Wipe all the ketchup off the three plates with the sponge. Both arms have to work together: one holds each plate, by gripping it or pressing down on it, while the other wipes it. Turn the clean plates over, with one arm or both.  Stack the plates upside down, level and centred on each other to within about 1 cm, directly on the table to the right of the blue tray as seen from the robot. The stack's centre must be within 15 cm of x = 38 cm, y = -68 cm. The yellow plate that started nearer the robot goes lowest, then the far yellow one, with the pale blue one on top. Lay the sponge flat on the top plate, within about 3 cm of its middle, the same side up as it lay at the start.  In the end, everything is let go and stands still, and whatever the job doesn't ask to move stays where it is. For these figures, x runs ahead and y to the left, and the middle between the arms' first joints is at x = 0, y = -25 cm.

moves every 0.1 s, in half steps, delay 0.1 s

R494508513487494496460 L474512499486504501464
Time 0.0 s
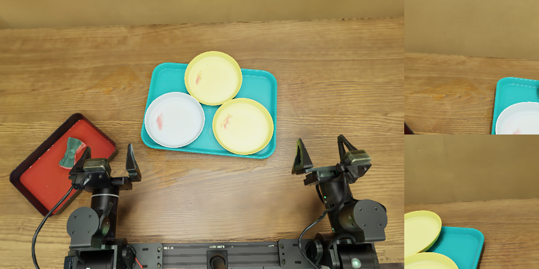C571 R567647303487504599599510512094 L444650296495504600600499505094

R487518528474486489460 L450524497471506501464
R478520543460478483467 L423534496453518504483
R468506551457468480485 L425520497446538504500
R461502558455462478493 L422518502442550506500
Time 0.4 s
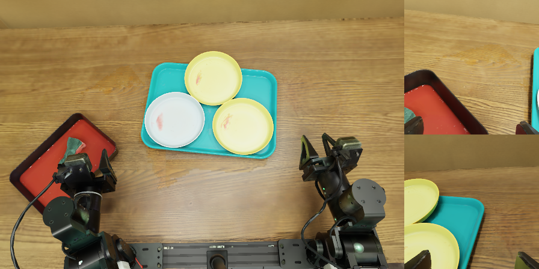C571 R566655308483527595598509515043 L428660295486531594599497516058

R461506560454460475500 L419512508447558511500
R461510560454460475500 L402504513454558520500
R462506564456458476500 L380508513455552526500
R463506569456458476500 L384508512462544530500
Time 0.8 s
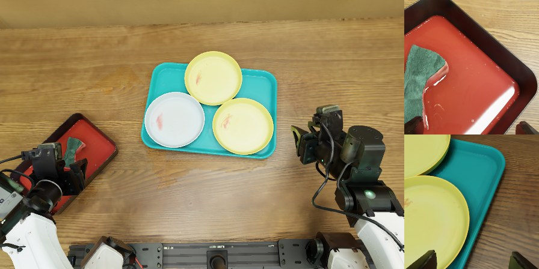C571 R561663316473563573596508528040 L413670293509569572599487500058

R461504572458456476500 L393512507464534530500
R461506572457456478500 L431506502479522525500
R461510572457458478500 L455498502492514521500
R462514574457458478500 L475490502499508514500
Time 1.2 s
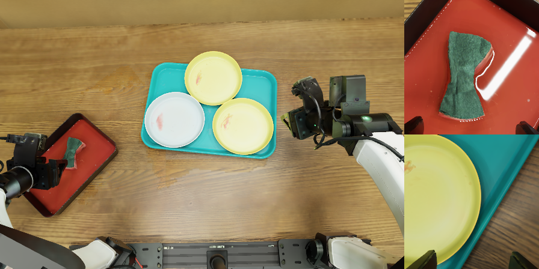C571 R556669325470587539589511544040 L400673294513582556599494486058

R466518577457460478500 L481488505501506508500
R472522578457460478500 L483486505503502505500
R474526579457460478500 L484488507
R477524571465464479500 L489490506
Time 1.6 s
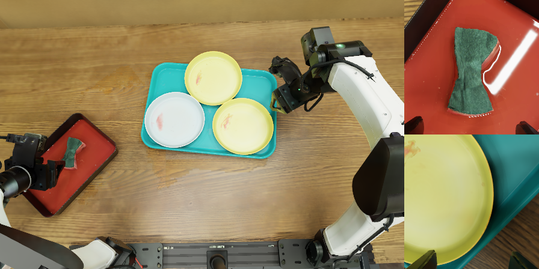C571 R551673335475597501581521555040 L398673294512583555599497484058

R478526565473468483500 L495492505
R488516543488478490500 L497496504
R493510529501486494500 L500496502
R498500512505492497500
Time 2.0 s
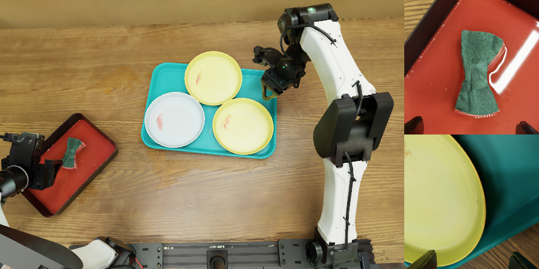C571 R548678343483597480575526561040 L397672294511582556599498484058

R499496508504494499500
R497500504502494498500
R497500504
R495502503
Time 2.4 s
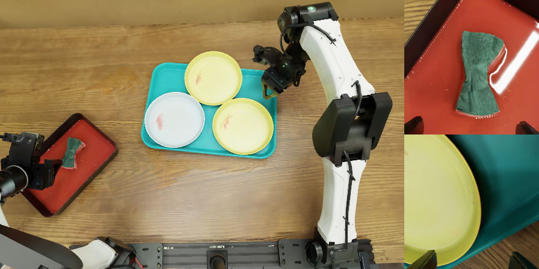C571 R548677344484597481574524563040 L397672294511582556599498484058

R496502501
R498504500
R500506498
R500504498
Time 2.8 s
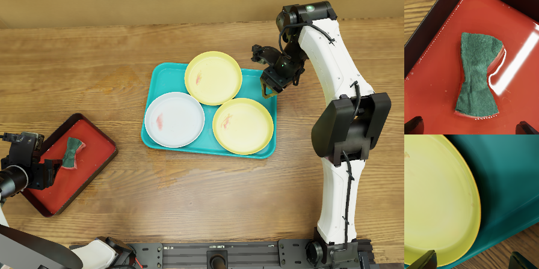C571 R547677344485597482573523565040 L397672294511582556599498484058

hold
hold
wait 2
R501514496498500502484 L501514506
R499526494495500503484 L502526513500502500500
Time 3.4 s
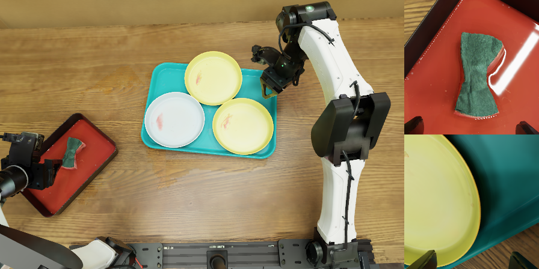C571 R547677344485597482573523565036 L397672294511582556599498484058

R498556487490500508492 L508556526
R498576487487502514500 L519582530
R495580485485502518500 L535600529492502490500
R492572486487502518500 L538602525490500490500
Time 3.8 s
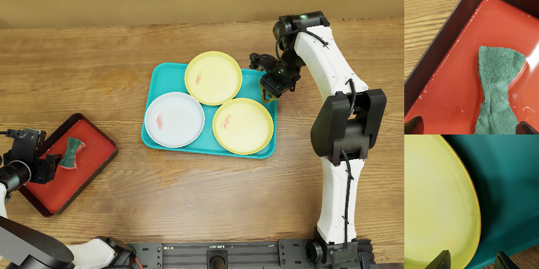C571 R547686342484596477571527564024 L394678300508580560598503482058

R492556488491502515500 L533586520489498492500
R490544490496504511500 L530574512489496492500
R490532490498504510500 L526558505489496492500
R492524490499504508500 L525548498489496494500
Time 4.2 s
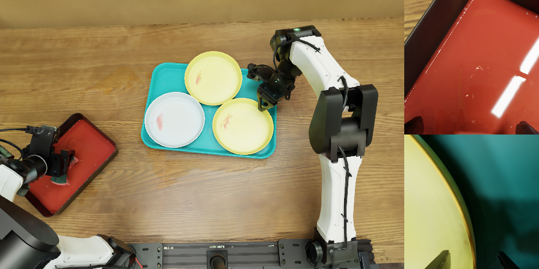C571 R546696341480594474570533563024 L396688306510580559598502481058

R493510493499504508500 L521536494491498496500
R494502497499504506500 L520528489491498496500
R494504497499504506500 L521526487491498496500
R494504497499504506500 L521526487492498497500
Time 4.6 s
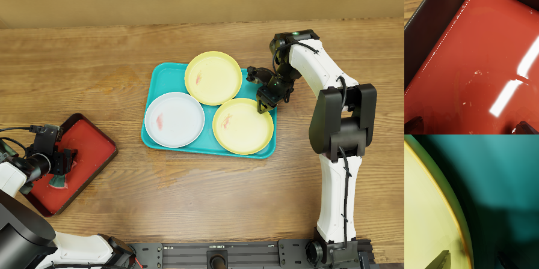C571 R546698340479594473570533563024 L397690307511580559598501481058

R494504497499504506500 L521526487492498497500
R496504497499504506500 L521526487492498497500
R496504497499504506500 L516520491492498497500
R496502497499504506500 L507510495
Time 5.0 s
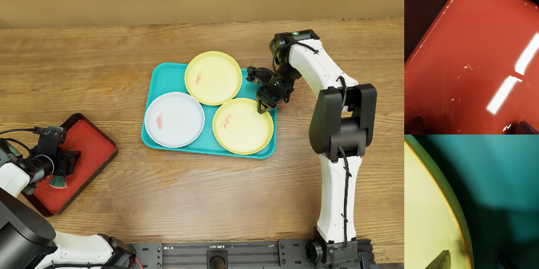C571 R546698340479594473570533563024 L399693306511581557598499482058

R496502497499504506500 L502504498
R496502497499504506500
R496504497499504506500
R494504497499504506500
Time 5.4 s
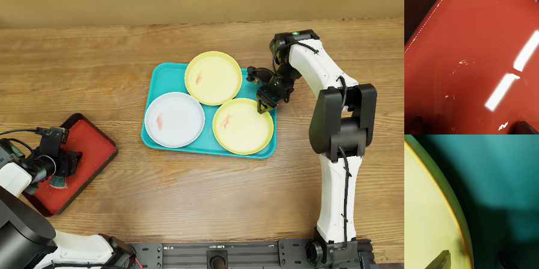C571 R546698340479594473570533563024 L399694305511582556598498483058

R496502497499504506500
R496504497499504506500 L500480500
R496504497499504506500 L500460500
R496504497499504506500 L489430470
R494504497499504506500 L470398444507500507500
R494502497 L446392417514502515500
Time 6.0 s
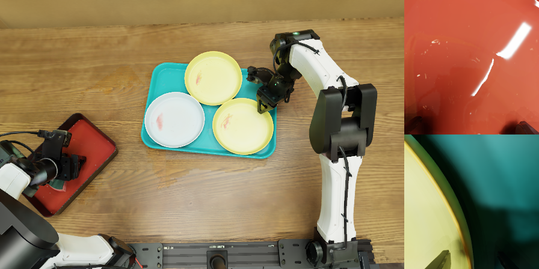C571 R545698340479594473570534563024 L403692300517585550598490484058

R496504497 L433400400519506518500
R496504497 L445424413517510517500
R496504497 L455438437517514519500
R496504497 L466448474516516521500
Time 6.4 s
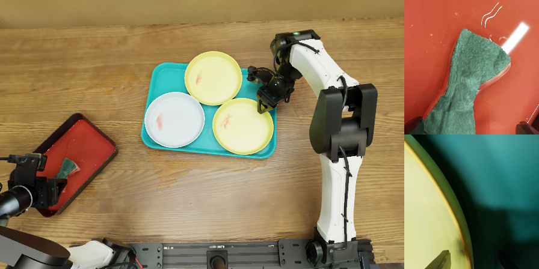C571 R545698340478594473570534562024 L397682281515585551599489488058

R496504497 L472456497515514519500
R496504497 L478460508513510517500
R496504497 L480462509512506514500
R496504497 L481464507512504512500
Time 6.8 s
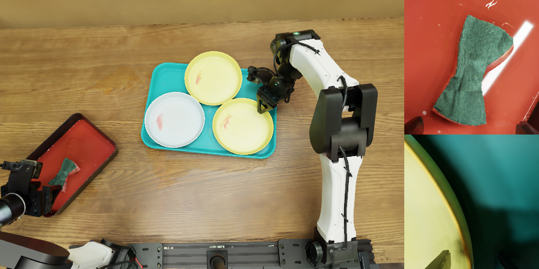C571 R545698340478594473570534562024 L395680279515584552598493483058

R496504497 L481464507510502510500
R496502497 L484470507508502510500
R496504497 L491482504505502505500
R496504497 L498494502
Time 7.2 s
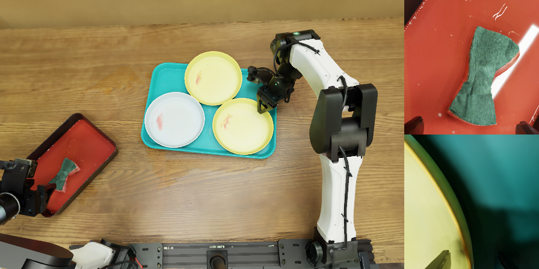C571 R545698340478594473570534562024 L393676280512582555598498482058

R496504497
R496504497
R496502497
R496504497 L503516507500510500500
R496504497 L505530515500520500500
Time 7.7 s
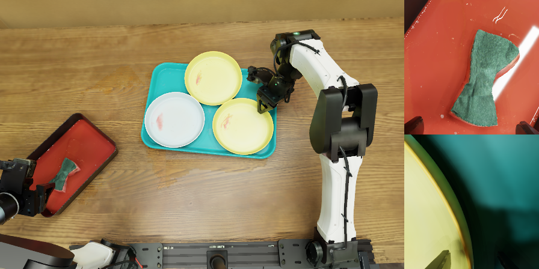C571 R545698340478594473570534562023 L393676280512582556598499481058

R496504497 L517560531498536498500
R496504497 L523586543498548498500
R496504497 L526586545498540498500
R496504497 L525574539500528500500
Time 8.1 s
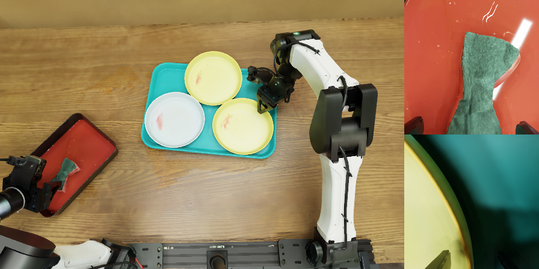C571 R545698340478594473570534562023 L394684284521582553594499466058

R496504497 L523552529500514498500
R496502497 L532548516497508493500
R496502497 L534542504494504489500
R496504497 L535538498492502488500
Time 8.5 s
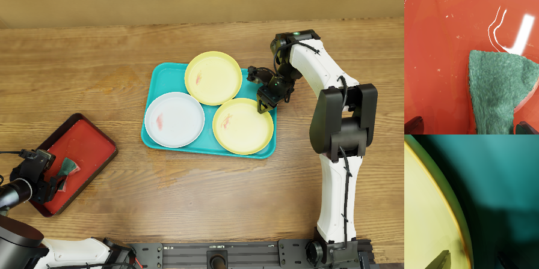C571 R545698340478594473570534562023 L393689289521581554591504458058

R496504497 L534534494492502488500
R496504497 L532534494492500488500
R496502497 L532534494492500488500
R496504497 L532532494492500488500
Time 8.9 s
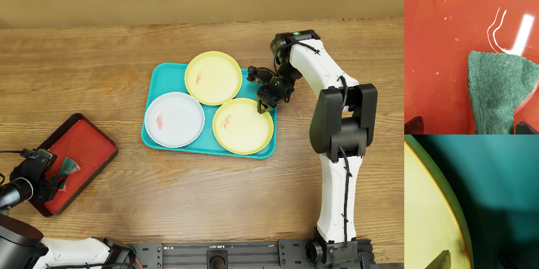C571 R545698340478594473570534562023 L393690290521581554590505457058

R496504497 L530530491492502488500
R496504497 L528528491492502488500
R496504497 L514516492495500495500
R496504497 L503504496
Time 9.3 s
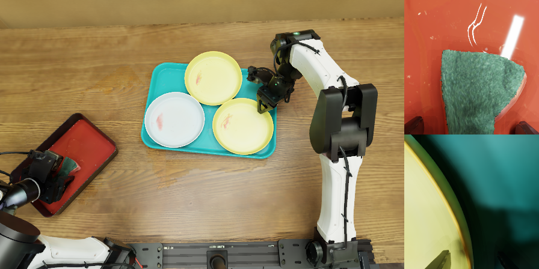C571 R545698340478594473570534562023 L397693289526581552590499457058

R496504497
R496504497 L496498499
R496504497 L496498499
R496502497 L496496501
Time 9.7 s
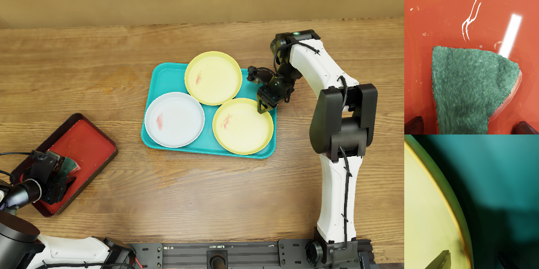C571 R545698340478594473570534562023 L398694289527582551590498457058

R496504497 L498496502
R496504497 L498496502
R496504497 L498496502
R496502497 L498496502
R496502497
R496504497
R496504497
R496502497
R496502497
R496504497
R496504497
R496504497
R496504497
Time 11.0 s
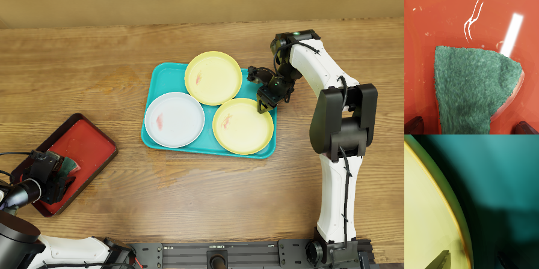C571 R545698340478594473570534562023 L397694289526582551590498457058

R496504497
R496504497499502504476 L502500502500500500460
R496504497499502504476 L503500507500500500460
R496500497499502504494 L503500505500500500463
L502500502500500498469
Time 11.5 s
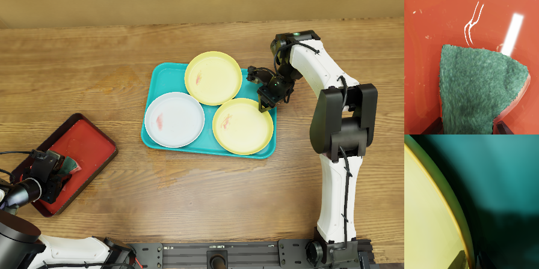C571 R545698340476593473570536562004 L398694289526582551590499457031

L500500500500498498469
L500500500500500500469
L500476500
L500452500500504500490
L507402507502512500490
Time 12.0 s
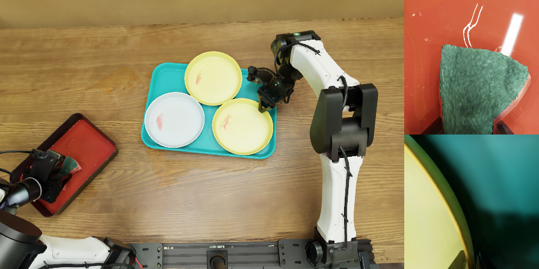C571 R545698340476593473570536562004 L399692289527582550590497457031

L505362519507520507490
L550382548512536512490
L595422570516548513490
L640466578512556502490
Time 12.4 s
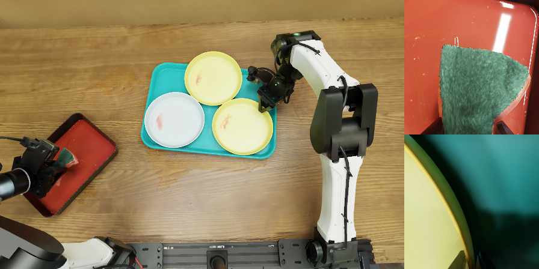C571 R545698340475593473570536561004 L405674292532582547584499446031

L655486573507552497490
L665496566503548492490
L665496566503546492490
L663496566501544492490
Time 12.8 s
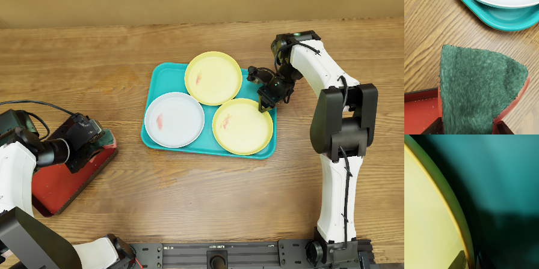C571 R545698340475593473570536561004 L432671306544582537560504420031

L661496566499544492490
L655496573499544492490
L652496582501544494490
L654496583501544494490
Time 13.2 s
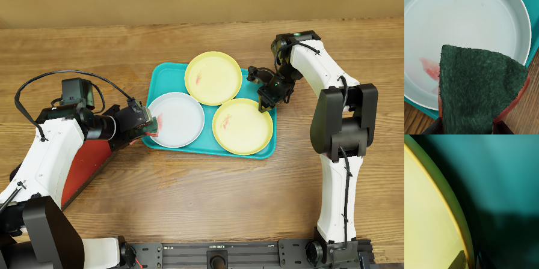C571 R545698340475593473570537561004 L460670316554580524533506406031

L656498583501546496490
L659500578503546496490
L662502568501548496490
L660504537500546498490
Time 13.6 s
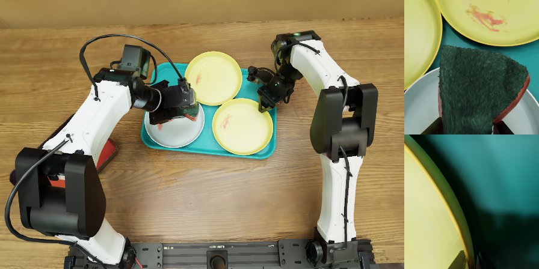C571 R545698340475593473570537561003 L488669329559580509505508400031

L658506514503546496490
L625508492503536496490
L592510486500528498490
L546512492498514498490
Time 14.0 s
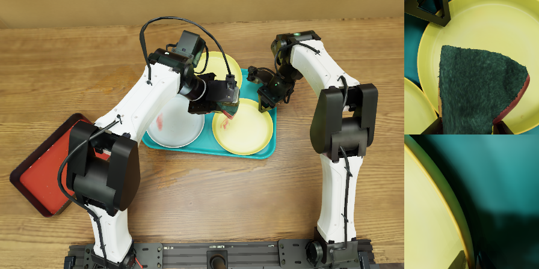C571 R545698340475593473570537561003 L512668330560580497482509402031

L520514504498508498490
L507514507
L504514509
L504514509
L504514509
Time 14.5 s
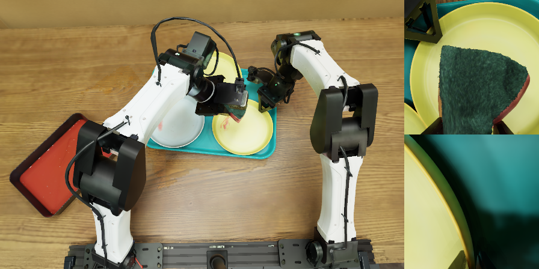C571 R545698340475593473570537561003 L516668328560580495479510403031

L503512507
L502506502
hold
hold
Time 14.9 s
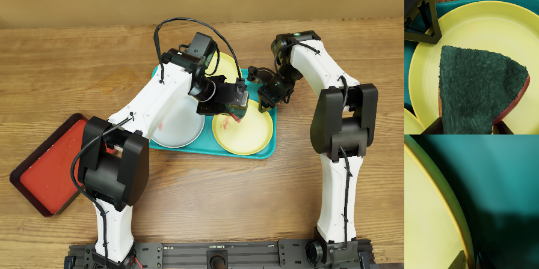C571 R545698340475593473570537561003 L517670329561579493477509403031

hold
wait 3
L506512499
L514522499
L529550497
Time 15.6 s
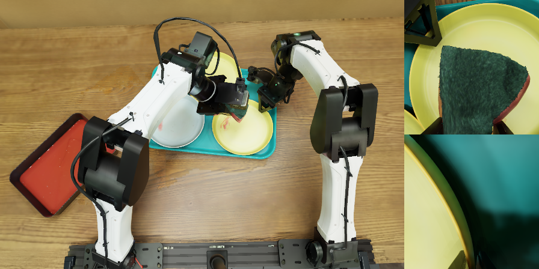C571 R545698340475593473570537561003 L517670329561579493477510403031

L541576489
L535598476491498504490
L518608471486496508490
L502598478488494508490
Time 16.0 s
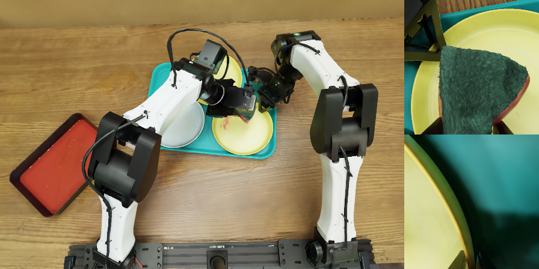C571 R545698340475593473570537561003 L524679331563577495475514404031

L493584482490494508490
L494566491490508508490
L496552499488520510490
L508532512493532507490
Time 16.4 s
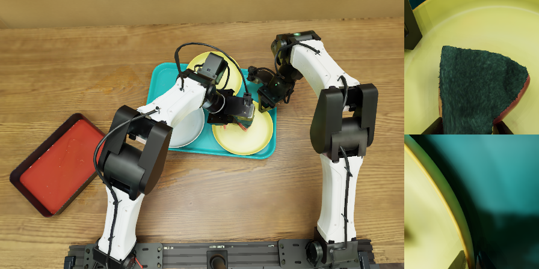C571 R545698340475593473570537561003 L524690329560579489474506404031

L522508524500538500490
L508502514509514496490
L488506500515488495490
L473504471513460496490
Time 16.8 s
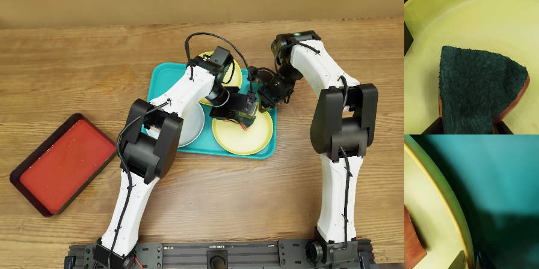C571 R545698340475593473570537561003 L526693332559579481462506408031

L466502453508442501490
L470506444497438508490
L475512445490440510490
L488514467486472512490
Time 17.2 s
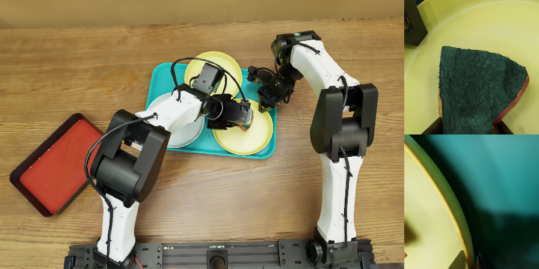C571 R545698340475593473570537561003 L524691329566575505484520403031

L492514488481502513490
L499508516484530511490
L514508537489552504490
L517502542498554498490
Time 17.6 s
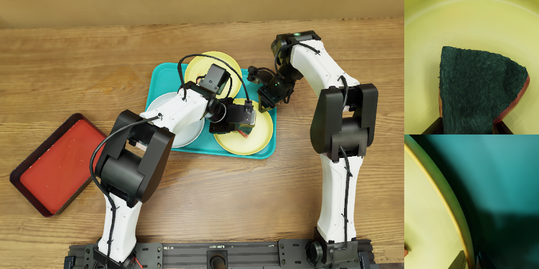C571 R545698340475593473570537561003 L524692325559581491481503402031

L515504541505550493490
L499504518511520494490
L484506501516492493490
L468504476515462497490
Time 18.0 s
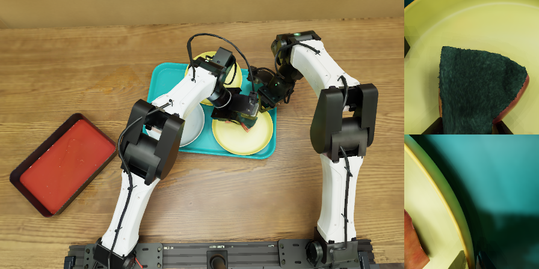C571 R545698340475593473570537561003 L527693331559579481462505408031

L458504460510442502490
L463508448499438508490
L471512448490440512490
L483516469485474514490
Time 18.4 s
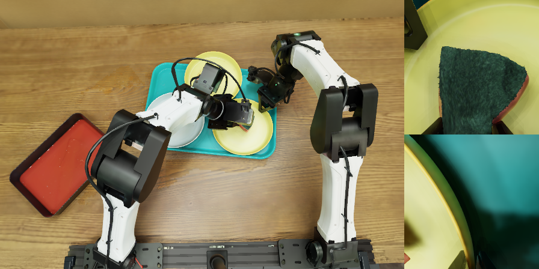C571 R545698340475593473570537561003 L524691328566575504484520403031

L491514492481506513490
L493490507488514510490
L503470515500516502490
L497424518504514499490
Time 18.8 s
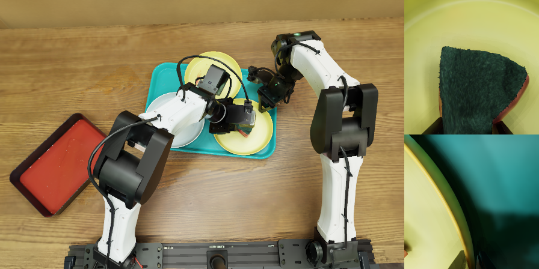C571 R545698340475593473570537561003 L524692325560580496484507402030

L496390522505514497490
L454394540507510495490
L414410558512506492490
L381434564511502494490
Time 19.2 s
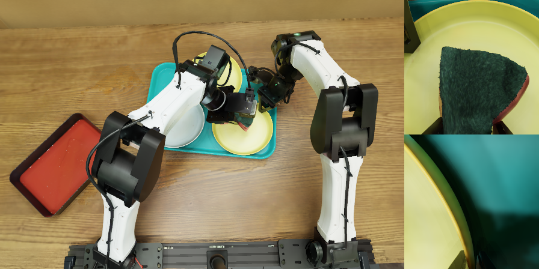C571 R545698340475593473570537561003 L520679327559580489478503403030

L374442565513504494490
L406454548513506494490
L432470537513508494490
L467494516507508497490
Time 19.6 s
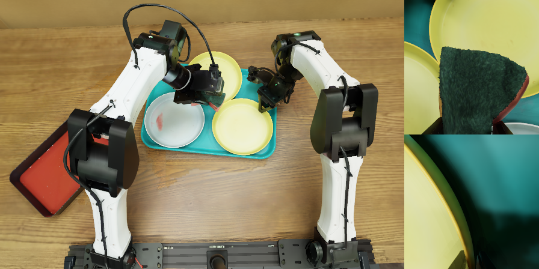C571 R545698340475593473570537561003 L500669337560579494480507402030

L487504506504508499490
L498504502
hold
hold
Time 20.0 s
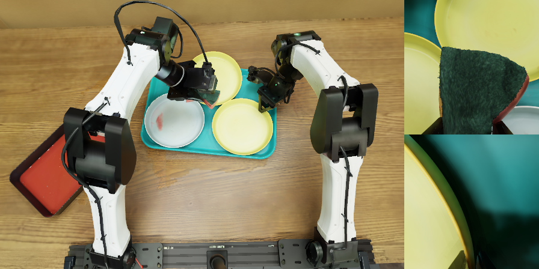C571 R545698340475593473570537561003 L498668339561579493477510403030

hold
hold
hold
hold
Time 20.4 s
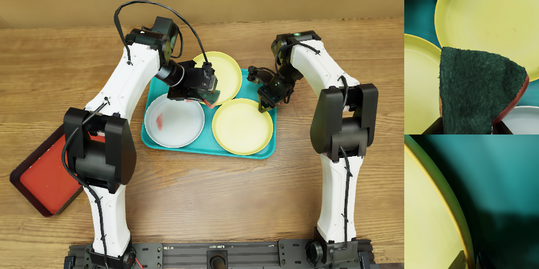C571 R545698340475593473570537561003 L497668339561579493476510403030

hold
R504502499
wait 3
R504490499 L488500512502494500490
R506480499 L475500526504488501490
R508456499503498496497 L453500544506478499490
R510432502507498495497 L440498564510472500490
R520392512521494487497 L428500570508466499490
R530356526538492480497 L426500574508464501490
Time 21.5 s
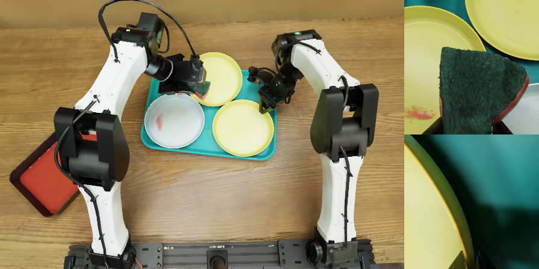C571 R545696338476592470571538560003 L490668346562578503486515402030

R553328546562486471497 L427500576508462501490
R569316557576484463497 L427500576510462502490
R588334555577482457497 L428500574510462502490
R602362545572482452497 L426502572508462503490
